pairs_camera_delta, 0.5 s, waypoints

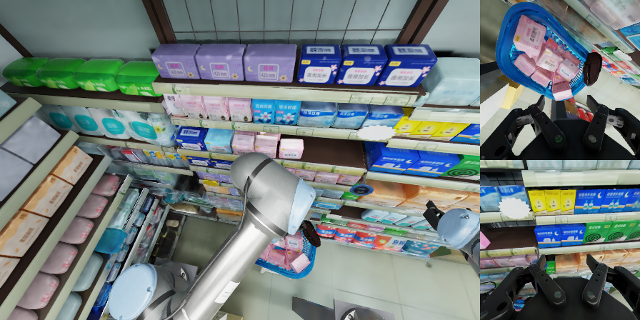R 625 140 577, 30 -51 81, 95 19 -24, 87. L 279 400 1021, 22 66 72, 94 -35 4, 88. Camera 764, -10 -55 -83

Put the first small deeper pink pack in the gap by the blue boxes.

R: position x=+0 y=+0 z=+0 grip=+1 | L: position x=+33 y=+47 z=+129 rotation rx=-15.5 ry=-21.4 rz=-28.8
